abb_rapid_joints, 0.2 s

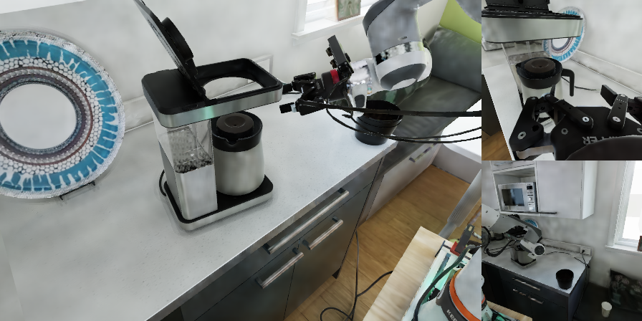R joints -7 -5 -23 -140 89 117 45, 557 -85 416, 71 63 -31, 67 -74 5, 87. Camera 127 490 810, 54 -54 -64, -71 -70 0
MoveAbsJ [-7.0,-5.1,-22.6,-139.5,88.9,117.1,44.7], vmax, fine, tool0;
g_MoveTo 87.4;

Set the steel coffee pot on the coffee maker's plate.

MoveAbsJ [-7.4,-5.4,-22.1,-139.5,88.4,117.3,45.2], vmax, fine, tool0;
